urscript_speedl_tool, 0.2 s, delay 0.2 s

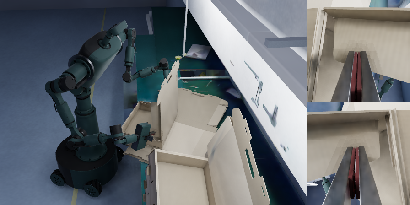R -4 1135 1334, 64 37 68, -25 93 -27, 0. L 117 1135 1706, 10 37 -92, 4 -93 -37, 0. Camera 1277, 0 56 83, 100 0 0

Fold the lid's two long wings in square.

speedl(in_tool([-0.016, -0.005, -0.004, 0.00, 0.00, 0.00]), a=5) # right
rq_move(255) # right
speedl(in_tool([-0.006, 0.008, -0.011, 0.00, 0.02, -0.07]), a=5) # left
rq_move(255) # left
